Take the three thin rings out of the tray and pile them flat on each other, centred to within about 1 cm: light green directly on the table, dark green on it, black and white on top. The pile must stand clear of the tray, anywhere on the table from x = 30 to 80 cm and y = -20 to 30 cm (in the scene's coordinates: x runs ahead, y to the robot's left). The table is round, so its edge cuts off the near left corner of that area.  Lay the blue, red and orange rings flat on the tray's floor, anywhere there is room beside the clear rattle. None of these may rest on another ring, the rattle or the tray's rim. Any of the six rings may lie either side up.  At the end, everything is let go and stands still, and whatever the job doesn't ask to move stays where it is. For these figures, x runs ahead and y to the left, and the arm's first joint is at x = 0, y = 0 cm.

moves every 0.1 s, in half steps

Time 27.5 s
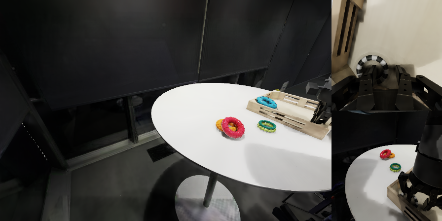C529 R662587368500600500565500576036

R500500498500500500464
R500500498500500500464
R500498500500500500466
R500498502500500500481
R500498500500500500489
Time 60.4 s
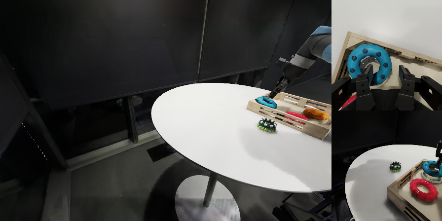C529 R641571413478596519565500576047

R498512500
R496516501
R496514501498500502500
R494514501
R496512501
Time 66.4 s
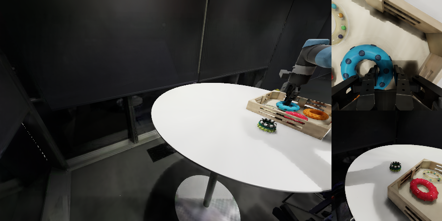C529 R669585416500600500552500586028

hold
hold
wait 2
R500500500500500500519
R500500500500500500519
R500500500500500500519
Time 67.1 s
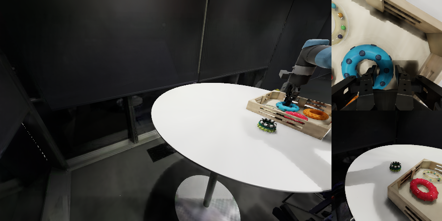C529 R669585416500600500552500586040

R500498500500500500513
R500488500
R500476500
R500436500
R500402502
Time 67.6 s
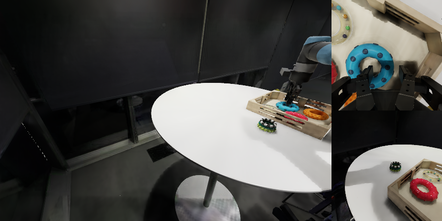C529 R669579416499600499552501586047

R501378504
R501378504
R500420502
R500460502
R500492502
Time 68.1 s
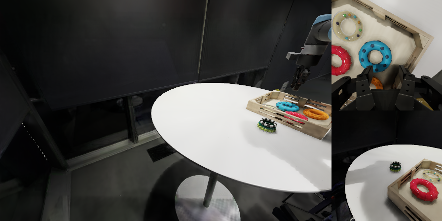C529 R669562416500600500552501586047

R500492502
R500492502
R500492502
R500494502
R500496500
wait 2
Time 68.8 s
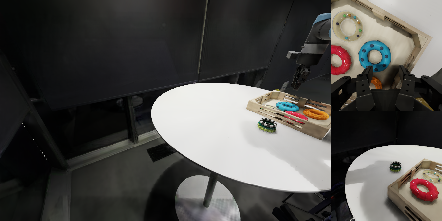C529 R669562416500600500552500586047

hold
hold
hold
hold
hold
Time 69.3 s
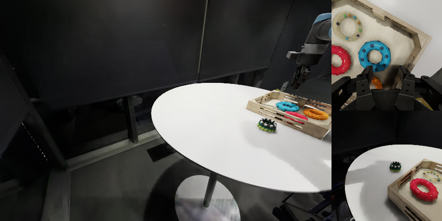C529 R669562416500600500552500586047

hold
hold
hold
hold
hold
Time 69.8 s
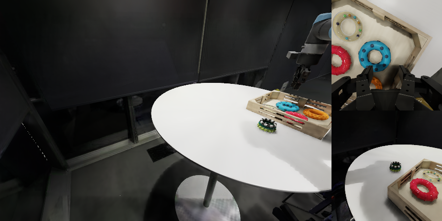C529 R669561416500600500552500586047

hold
hold
hold
hold
hold
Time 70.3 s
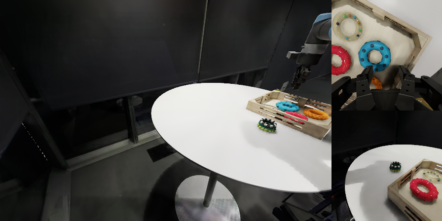C529 R669561416500600500552500586047

done
